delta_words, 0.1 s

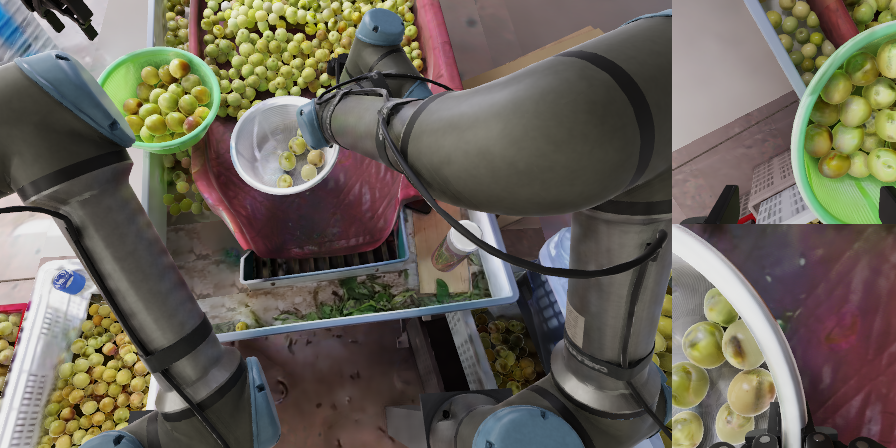R -1 775 546, -25 97 -4, 96 25 13, 13. L -528 600 687, 12 99 -5, 91 -13 -38, 88. Camera 915, 0 92 40, 100 0 0

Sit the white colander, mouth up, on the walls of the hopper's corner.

R left 20 up 19 near 38 tipleft 1 close 13 L tipaway 0 close 1
